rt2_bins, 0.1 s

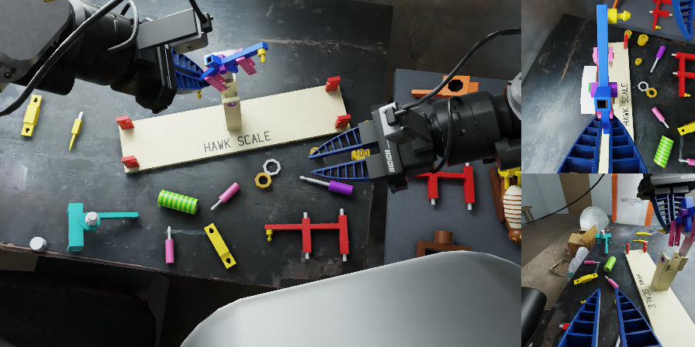R 330 -127 147, 8 95 -30, 100 -9 -3, 19. L 485 13 171, -2 -62 -78, -100 4 -1, 8. Camera 126 7 869, 28 -7 -96, -23 -97 0

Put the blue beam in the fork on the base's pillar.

0 128 128 128 128 128 128 207 128 128 126 128 128 128 255
